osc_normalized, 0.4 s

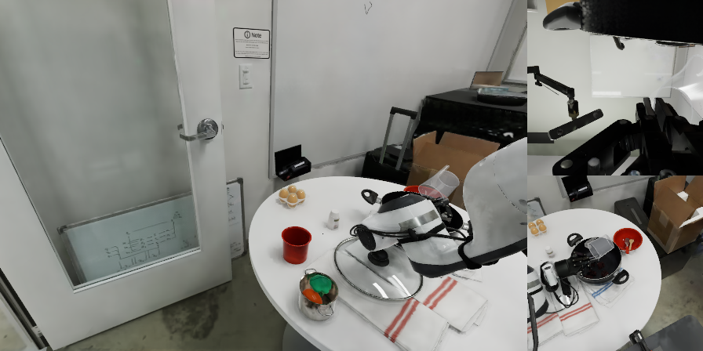R 546 -110 179, -10 -100 1, 100 -10 -1, 4. Camera 328 713 595, 72 -51 -46, -57 -82 2

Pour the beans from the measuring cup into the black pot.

[0.001, 0.000, 0.000, 0.004, -0.009, -0.002, 0.99]
